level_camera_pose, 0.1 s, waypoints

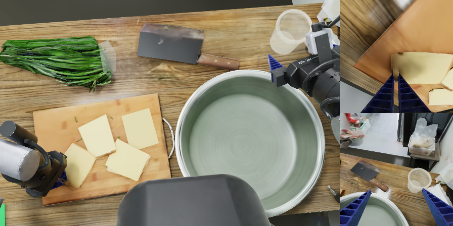R 276 890 332, -30 60 74, 93 2 37, 103. L -284 1110 45, 15 98 -10, 54 1 84, 9. Camera 1148, 0 98 20, 100 0 0
R569722333470560574593502537103 L429777261515598490554501584009

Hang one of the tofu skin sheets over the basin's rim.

L439760268515598490554500584000
